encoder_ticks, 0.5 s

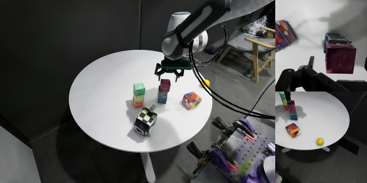R joints 11 29 -13 -118 12 145 33, 585 -19 176, -2 1 -100, 69 73 -1, 88. Camera 228 486 687, 55 -45 -71, -62 -78 1
2177,2374,1896,701,2181,3693,2427,88

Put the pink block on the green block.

2168,2440,1909,721,2196,3750,2419,88
